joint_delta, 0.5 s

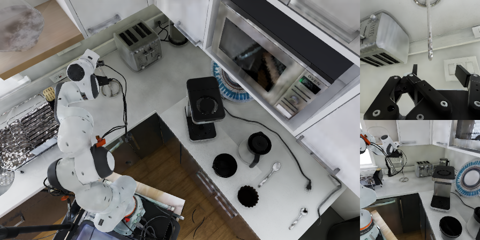R joints -95 -5 130 -111 6 160 -3, 601 434 555, 59 40 -70, -57 82 -1, 70. Camera 59 -294 1513, 38 15 -91, 36 -93 0

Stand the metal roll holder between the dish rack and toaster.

R508501493499476490529501
